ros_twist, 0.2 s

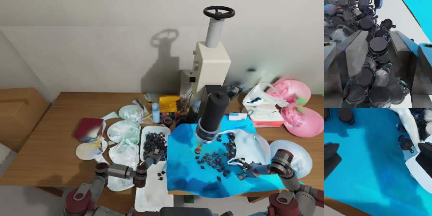R 321 -460 159, 30 3 -95, 61 -77 17, 82. L 487 104 88, 66 -28 -69, -39 -92 0, 23. Camera -53 62 1222, 66 3 -75, 3 -100 -1

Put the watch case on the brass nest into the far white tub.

right_twist: {linear: {x: 0.000, y: 0.000, z: 0.000}, angular: {x: 0.00, y: 0.00, z: 0.00}}
right_gripper: {position: 0.082}
left_twist: {linear: {x: -0.002, y: -0.004, z: -0.017}, angular: {x: 0.00, y: 0.00, z: -0.02}}
left_gripper: {position: 0.036}
